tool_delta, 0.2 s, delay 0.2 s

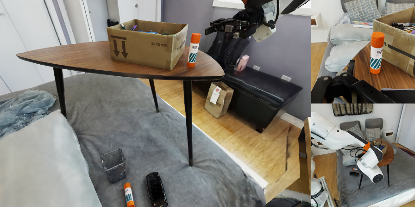R 198 111 522, -86 26 -45, -46 1 89, 83. Camera 204, 1 61 79, 100 -2 0

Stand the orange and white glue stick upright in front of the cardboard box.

R497501501501499501501
